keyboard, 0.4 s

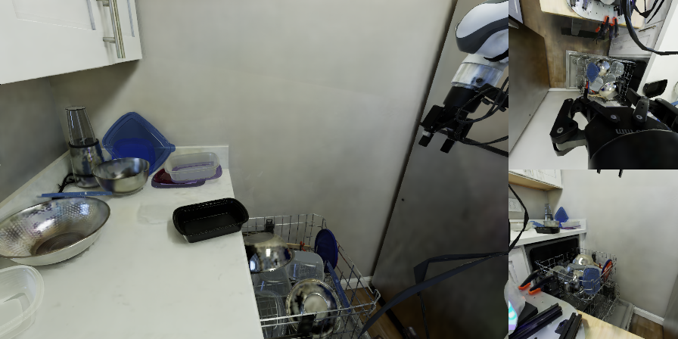R 499 232 681, -27 96 -5, -91 -27 -30, 88. Camera 516, 2 42 91, 100 -4 0

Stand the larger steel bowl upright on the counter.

> a34 f38 w7 k2 e2 j7
